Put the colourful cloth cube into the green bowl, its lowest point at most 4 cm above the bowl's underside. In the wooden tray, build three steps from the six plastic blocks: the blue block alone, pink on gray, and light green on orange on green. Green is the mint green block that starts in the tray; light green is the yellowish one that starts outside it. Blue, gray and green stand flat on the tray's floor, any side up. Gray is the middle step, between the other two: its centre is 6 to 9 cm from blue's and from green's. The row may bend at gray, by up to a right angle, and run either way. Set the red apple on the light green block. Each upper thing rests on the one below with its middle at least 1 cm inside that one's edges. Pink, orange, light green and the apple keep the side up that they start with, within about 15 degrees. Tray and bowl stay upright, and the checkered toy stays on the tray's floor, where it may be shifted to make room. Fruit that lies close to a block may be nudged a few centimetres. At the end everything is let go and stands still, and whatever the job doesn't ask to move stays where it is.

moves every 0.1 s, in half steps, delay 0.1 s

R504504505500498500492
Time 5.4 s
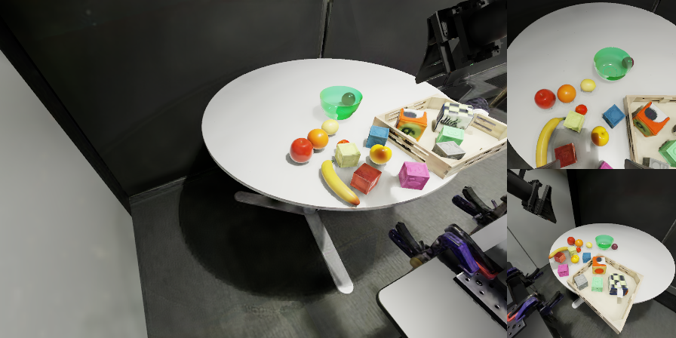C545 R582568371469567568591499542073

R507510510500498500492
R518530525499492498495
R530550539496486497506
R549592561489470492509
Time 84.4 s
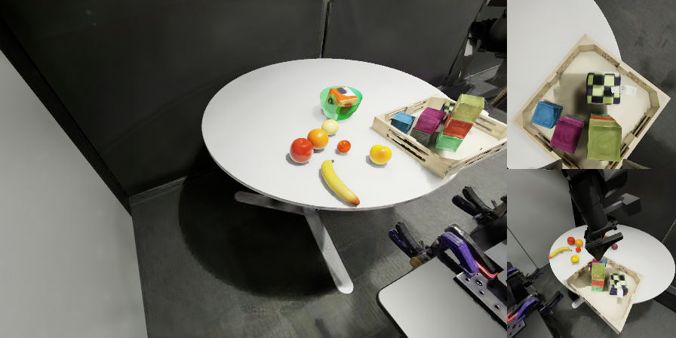C545 R633587402518590540590501457068

R336506467512470497500
R332526467512470497500
R335528465512472497500
R342546466509474496500
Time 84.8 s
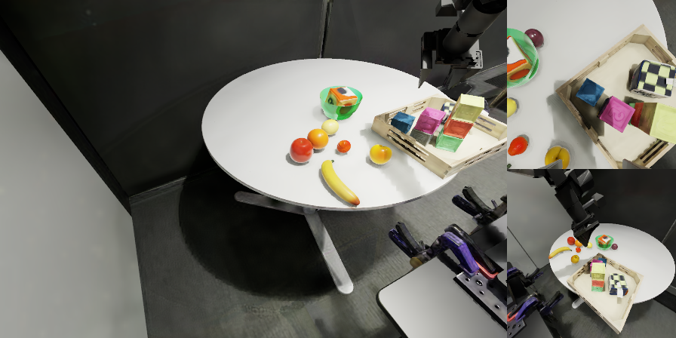C545 R605592398509589545598501479068

R347564466506476493500
R349556466508476494506
R350552469509476496506
R344534479513478500505
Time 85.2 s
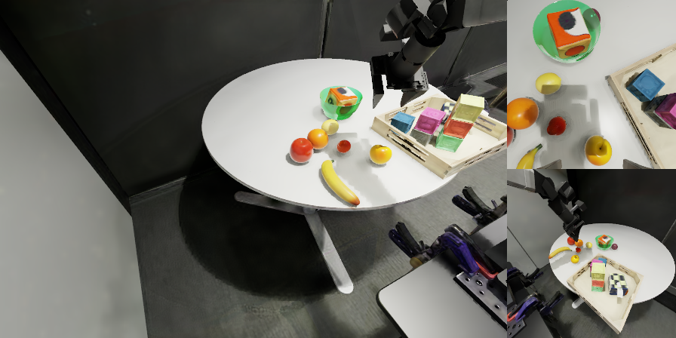C545 R576600394501586551600500499072

R336514491520478504500
R333508493520480504500
R330502496521482508500
R338500499520486508500
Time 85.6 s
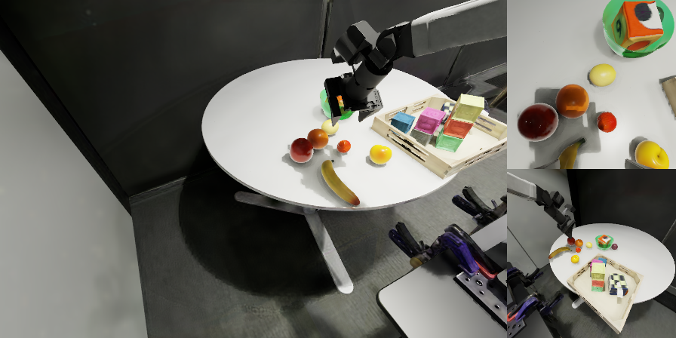C545 R549608390491583555599499517074

R351504498517490508500
R383510500512496506500
R410514501509502505500
R467532509504510500500
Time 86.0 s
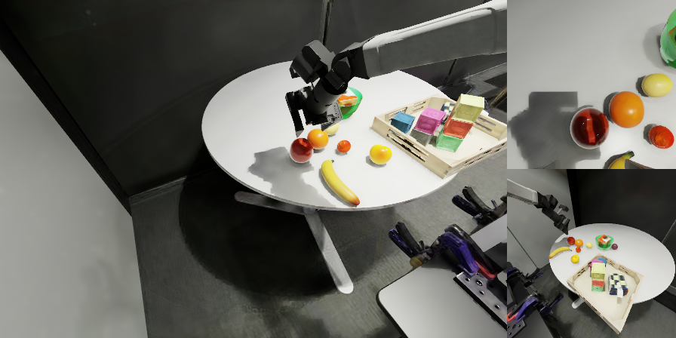C545 R525613387484581557596499527074

R510548515501516497500
R519542517501514497500
R513538509501510497500
R516530506501508497500
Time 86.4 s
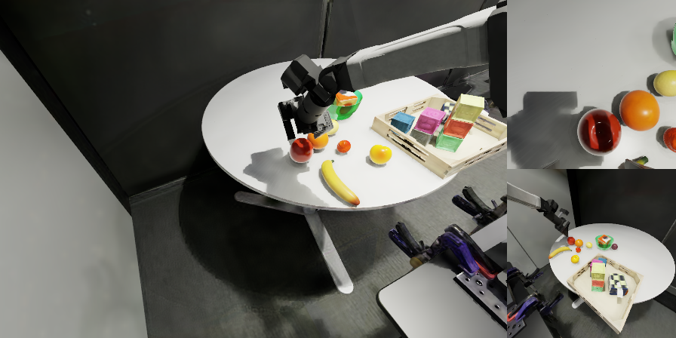C545 R523619388486581557597498525074

R515526504499508498500
R515518504499508498500
R513514505499508498500
R513510505502508499500
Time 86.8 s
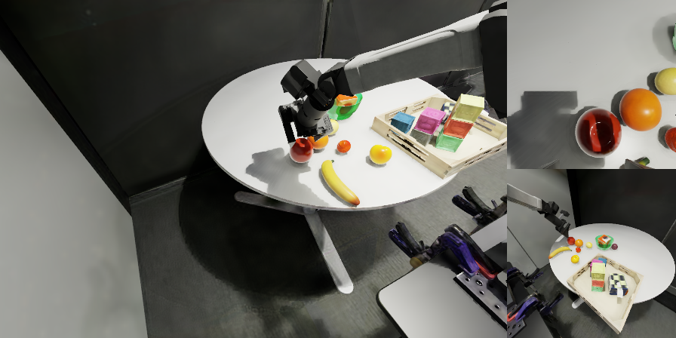C545 R523621388487581557597498525074

R511508504502508499500
R511508504502508499500
R511508504500506500500
R511508504
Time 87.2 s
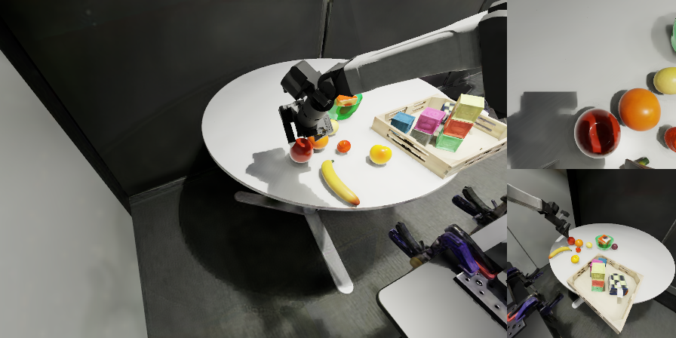C545 R523622388488581558597497524074

R508506503
R505502502
hold
hold
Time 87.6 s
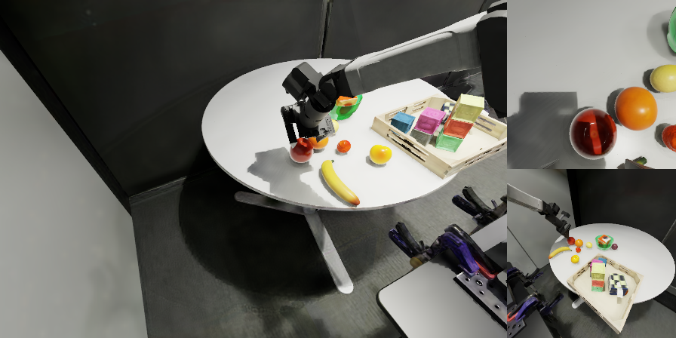C545 R525623388489581558598497522074

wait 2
R498500505
R497504512503500501500
R495514531507500506500
R494524547511500510500
R493524545508500507500
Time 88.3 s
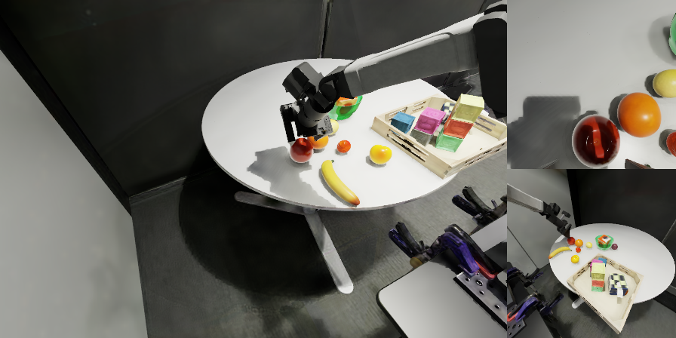C545 R523623392486578561598501521074

R493522537504498503500
R497534512498496496500
R497534499497494495500
R493516499498494496500
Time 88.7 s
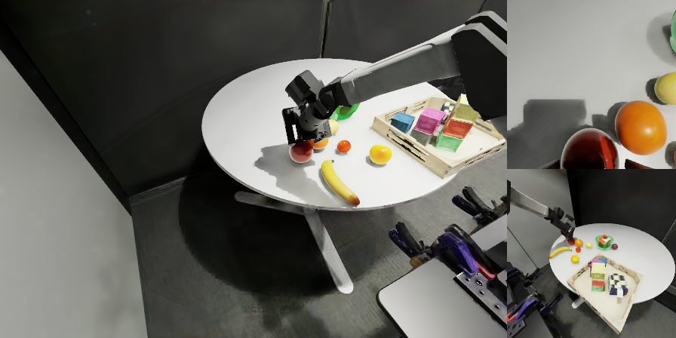C545 R525630396488578562598501518074

R493508499499494498500
R493504499499494498500
R491502500499494498500
R491502500500494500500
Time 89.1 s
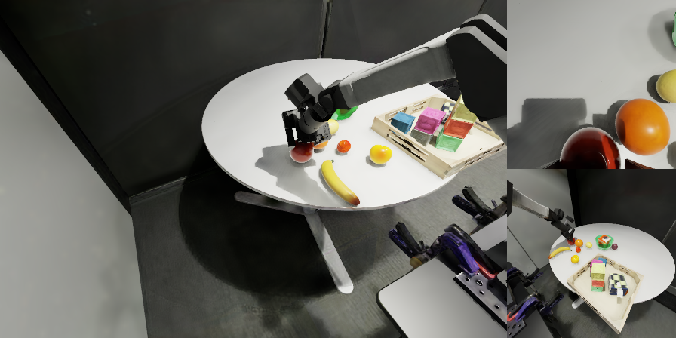C545 R525631396488578561598501518074

R492500502500494500500
R491500500500494500500
R493500499500494500500
R494498501
R492496502
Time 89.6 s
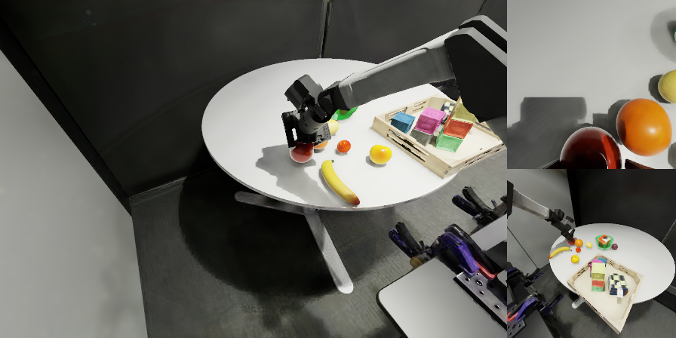C545 R525632396488578561598500520074

R494496501
R495494503
R495494503
R497494504
R497494504
R497494504501500502460
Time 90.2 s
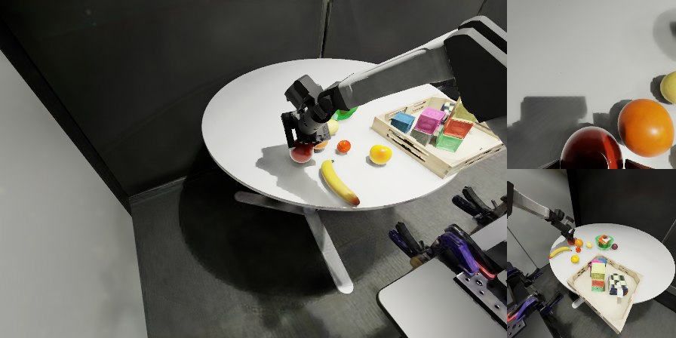C545 R524632396487579561598500521074

R496494502501502502460
R496494502501500502460
R497494504502500499460
R484434517511500508460
